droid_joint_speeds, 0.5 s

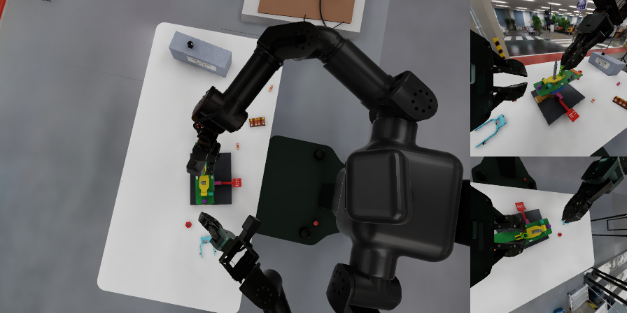R joints -104 -27 113 -92 -76 37 23, 489 27 164, 7 49 -87, 99 -14 1, 18. L joints -14 76 -39 -140 -20 32 -27, 449 183 168, 66 -39 -65, -63 18 -75, 18. Camera 368 57 1193, 2 -11 -99, -98 -22 1

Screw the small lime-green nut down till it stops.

[0.06, -0.06, -0.14, -0.10, -0.43, 0.20, -0.56, 1.00, 0.00, 0.00, 0.00, 0.00, 0.00, 0.00, 0.00, 0.82]
